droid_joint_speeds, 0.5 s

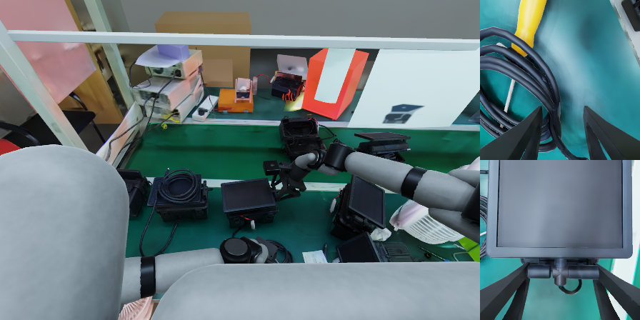R joints -32 38 -51 -89 -5 14 -60, 485 -72 127, -8 49 -87, 99 14 -1, 59. L joints -12 38 -76 -113 -57 34 -59, 274 -13 34, -1 -18 -98, -82 56 -10, 39. Torso joints 720. Base. Camera 64 59 713, 70 -1 -72, -1 -100 1

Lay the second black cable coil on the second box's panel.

[0.00, 0.00, 0.00, 0.00, 0.00, 0.00, 0.00, 0.80, 0.01, -0.01, 0.01, 0.00, 0.00, -0.01, 0.00, 0.56, 0.000, 0.000, 0.000, 0.000]
